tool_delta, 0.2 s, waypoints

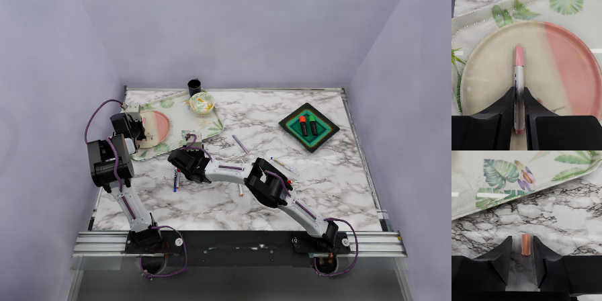R -120 947 520, -5 50 87, 100 0 6, 32. L -373 929 646, 0 50 87, 100 -1 1, 13. Camera 966, 1 87 50, 100 -1 0

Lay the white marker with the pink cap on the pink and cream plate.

R497503499499498498499 L497501500500499500516
